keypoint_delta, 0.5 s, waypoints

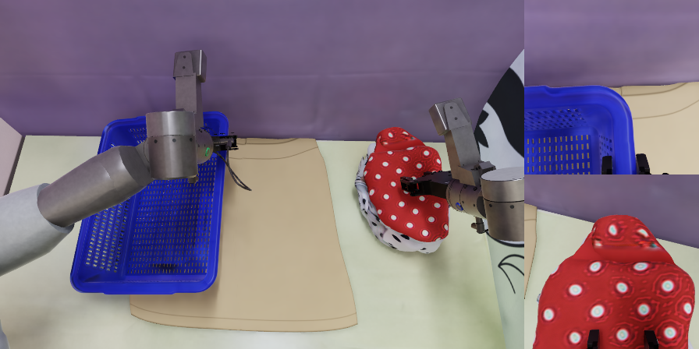R 292 710 314, -12 86 50, 97 0 23, 39. L -76 688 379, 19 85 49, 98 -20 -3, 21. Camera 831, 0 91 42, 100 0 0

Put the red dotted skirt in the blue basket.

R500519500541502508466502489 L536541503482503501523495500
